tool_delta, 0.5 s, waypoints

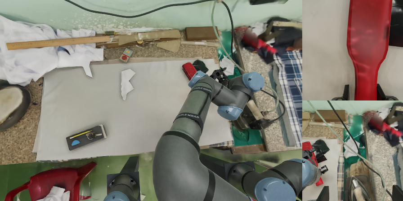R 545 415 152, -3 87 50, 100 -1 7, 88. L 347 813 218, -17 98 10, 81 8 58, 38. Camera 850, 4 98 21, 100 -4 0

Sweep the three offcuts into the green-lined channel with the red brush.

L484635486493504542462
